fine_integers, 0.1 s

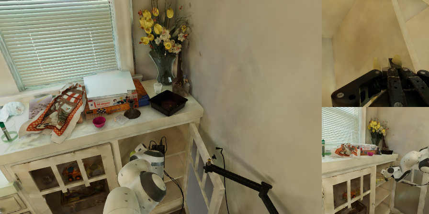R 676 -534 -343, 39 -71 -59, -52 36 -77, 3. Camera -123 -2 718, 67 -46 -58, -57 -82 0
67574,-53412,-34306,-10378,25128,-13723,285

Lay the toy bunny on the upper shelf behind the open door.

67549,-53247,-34408,-10391,25143,-13695,0
